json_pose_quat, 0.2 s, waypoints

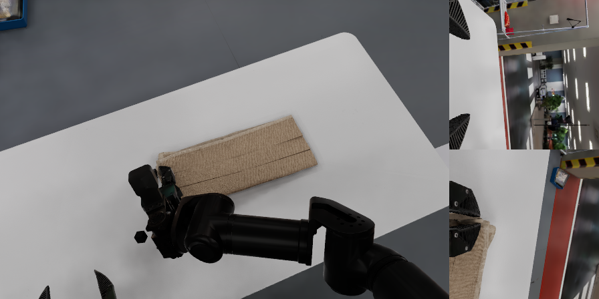R 614 46 66, 81 -11 -57, -1 -98 18, 10. L 442 289 120, 99 -3 -10, -4 -100 -6, 95. Camera 158 55 1064, 41 -16 -90, -38 -93 0
{"right": {"position": [0.614, 0.046, 0.066], "rotation": [0.081, 0.885, 0.037, 0.457], "gripper": 0.010}, "left": {"position": [0.442, 0.289, 0.120], "rotation": [0.010, -0.740, 0.037, -0.672], "gripper": 0.095}}

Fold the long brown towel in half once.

{"right": {"position": [0.611, 0.048, 0.061], "rotation": [0.078, 0.887, 0.038, 0.454], "gripper": 0.000}}
